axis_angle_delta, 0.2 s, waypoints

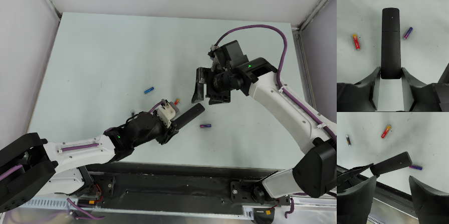R 288 -88 146, 23 40 -89, 13 -92 -37, 64. L 211 9 70, 51 -72 -48, -77 -63 12, 38. Camera -27 21 821, 36 1 -93, 5 -100 1

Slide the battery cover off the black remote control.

right position: 0.2 -0.1 -4.1; rotation: -0.19 0.46 -0.87 27.3; gripper: 6.4
left position: 1.4 0.5 -1.5; rotation: 0.49 -0.85 0.20 7.0; gripper: 0.0
